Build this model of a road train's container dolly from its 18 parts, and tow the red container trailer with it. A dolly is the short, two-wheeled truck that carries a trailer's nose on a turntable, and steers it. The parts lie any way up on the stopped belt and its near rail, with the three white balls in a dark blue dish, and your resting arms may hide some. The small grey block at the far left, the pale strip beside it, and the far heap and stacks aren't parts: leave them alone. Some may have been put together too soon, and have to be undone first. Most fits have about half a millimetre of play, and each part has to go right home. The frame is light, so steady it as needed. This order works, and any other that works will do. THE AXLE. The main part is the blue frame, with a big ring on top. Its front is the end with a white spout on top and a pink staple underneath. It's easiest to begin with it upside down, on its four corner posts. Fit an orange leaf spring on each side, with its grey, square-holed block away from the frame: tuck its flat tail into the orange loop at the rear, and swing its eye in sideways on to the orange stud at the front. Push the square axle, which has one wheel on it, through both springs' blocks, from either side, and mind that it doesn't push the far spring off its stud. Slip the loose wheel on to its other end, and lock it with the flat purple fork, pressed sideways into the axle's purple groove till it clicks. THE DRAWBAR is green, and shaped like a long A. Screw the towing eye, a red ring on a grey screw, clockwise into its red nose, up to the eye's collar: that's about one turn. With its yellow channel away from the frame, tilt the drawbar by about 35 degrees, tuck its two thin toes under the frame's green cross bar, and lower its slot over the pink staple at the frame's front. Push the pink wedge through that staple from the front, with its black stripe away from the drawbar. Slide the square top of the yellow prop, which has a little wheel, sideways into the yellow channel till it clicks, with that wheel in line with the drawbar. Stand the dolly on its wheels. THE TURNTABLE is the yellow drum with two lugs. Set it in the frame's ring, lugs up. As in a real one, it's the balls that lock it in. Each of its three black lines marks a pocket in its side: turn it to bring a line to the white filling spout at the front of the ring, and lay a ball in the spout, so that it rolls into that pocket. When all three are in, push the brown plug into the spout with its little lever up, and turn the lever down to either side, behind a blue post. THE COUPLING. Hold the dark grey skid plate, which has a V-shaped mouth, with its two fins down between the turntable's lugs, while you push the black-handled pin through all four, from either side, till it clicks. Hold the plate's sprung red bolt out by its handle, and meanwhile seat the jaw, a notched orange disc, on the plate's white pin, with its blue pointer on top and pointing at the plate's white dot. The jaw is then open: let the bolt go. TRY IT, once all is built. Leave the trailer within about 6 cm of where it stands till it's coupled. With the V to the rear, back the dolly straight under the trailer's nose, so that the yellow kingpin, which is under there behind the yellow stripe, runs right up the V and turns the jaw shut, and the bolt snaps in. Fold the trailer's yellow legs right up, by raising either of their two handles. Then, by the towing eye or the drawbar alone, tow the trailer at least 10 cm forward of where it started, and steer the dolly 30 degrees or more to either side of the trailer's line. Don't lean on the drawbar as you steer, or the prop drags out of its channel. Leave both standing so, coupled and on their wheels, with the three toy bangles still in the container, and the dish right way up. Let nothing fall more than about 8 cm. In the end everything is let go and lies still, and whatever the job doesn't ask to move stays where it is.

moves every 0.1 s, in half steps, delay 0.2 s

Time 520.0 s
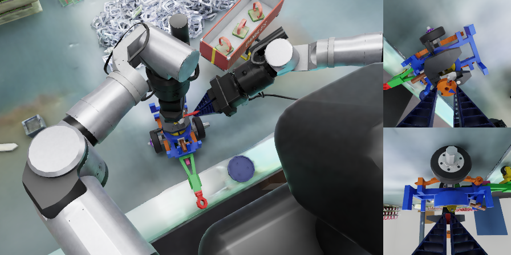C569 R503700335427563473532497405008e612627337 L491690332501600499510501599033e455612278

L499512502500496500490
L501512503
L501510503
L500504500
hold
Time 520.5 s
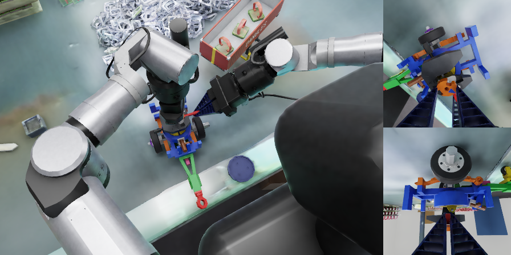C569 R503700335427563473532497405008e612626337 L491693332501600499508501600033e455613278

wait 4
R504500502
R510500503
R510500503
R510500503
R512500504
R510500503
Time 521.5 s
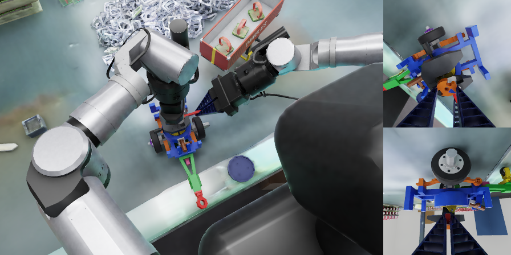C569 R504700336427563473532497405008e613626337 L491693332501600499507501600033e455613278

R505500503
hold
hold
hold
hold
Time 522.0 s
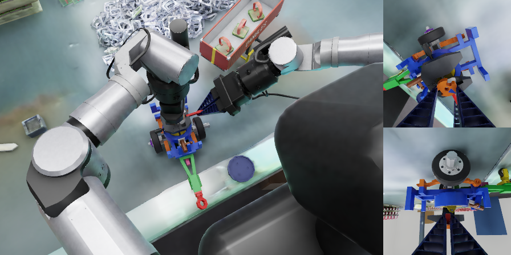C569 R505700336427563473532497405008e614626337 L491693332501600499507501600033e456613278

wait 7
L504504502496498500490
L504506504493498501490
L504504504
hold
hold
hold
hold
